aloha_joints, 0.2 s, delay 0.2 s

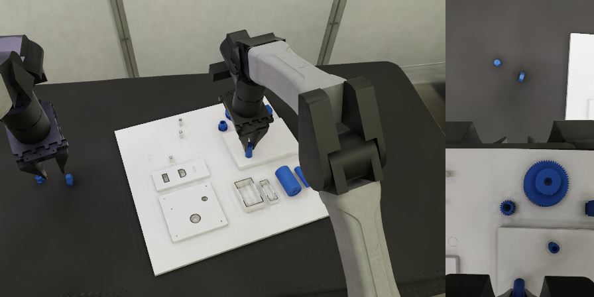R joints 12 133 117 -61 0 0, 456 -151 50, 23 5 -97, 21 -98 0, 13. L joints -5 104 95 -61 -7 -20, 376 220 142, 34 9 -94, 26 -96 0, 26. Camera -121 -5 711, 66 -10 -75, -16 -99 -1
[-0.095, 1.819, 1.655, -1.072, -0.122, -0.344, 0.36, 0.216, 2.317, 2.050, -1.063, -0.003, 0.006, 0.18]

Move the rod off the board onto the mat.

[-0.095, 1.819, 1.655, -1.072, -0.122, -0.344, 0.35, 0.166, 2.132, 2.041, -1.121, -0.001, 0.018, 0.00]
